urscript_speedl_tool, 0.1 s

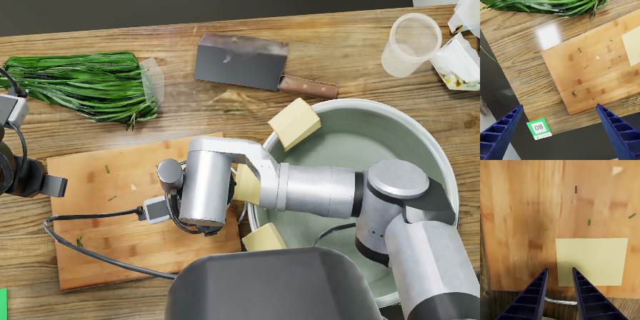R -68 1104 140, -14 99 -3, -26 0 97, 37. L -337 912 157, 3 99 14, 98 0 -21, 103. Camera 1148, 0 98 20, 100 0 0

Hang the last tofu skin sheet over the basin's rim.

speedl(in_tool([0.005, -0.008, 0.022, 0.00, 0.00, 0.00]), a=5) # right
rq_move(168) # right
speedl(in_tool([0.000, 0.000, 0.000, 0.00, 0.00, 0.00]), a=5) # left
rq_move(0) # left
